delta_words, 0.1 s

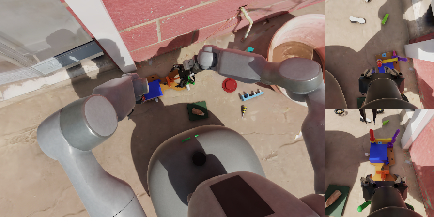R 55 1076 218, -48 87 -15, -30 0 95, 82. L -113 991 116, 0 100 0, -11 0 99, 31. Camera 1142, 0 100 5, 100 0 0

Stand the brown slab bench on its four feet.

R left 12 down 20 tipaway 0 open 1 L tipaway 0 open 1
